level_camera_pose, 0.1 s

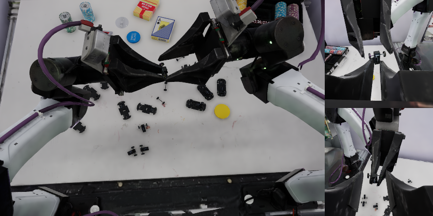R 13 448 269, -95 -15 -27, -27 -4 96, 46. L -8 475 269, 98 -21 -3, -3 0 -100, 10. Camera 803, 0 93 37, 100 0 0
R503612317405485473473496596046 L498619317598479497497500400010

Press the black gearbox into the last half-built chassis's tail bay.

R503613318405485472473497596046 L498619317598479497497500400000
